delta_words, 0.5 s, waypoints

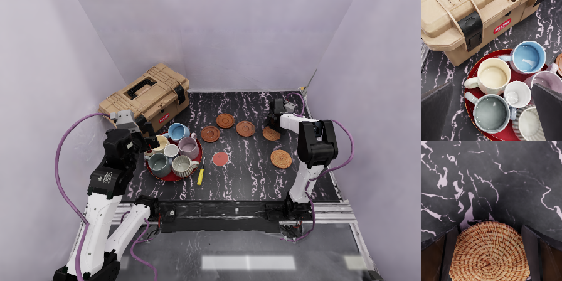R 350 834 579, 41 75 52, 79 0 -62, 75. L -282 565 360, -15 36 92, 98 -5 18, 92. Camera 852, -2 86 51, 100 3 0

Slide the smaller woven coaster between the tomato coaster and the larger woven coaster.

R left 46 up 2 near 41 tipnear 2 tipleft 2 close 1 L right 0 tipaway 0
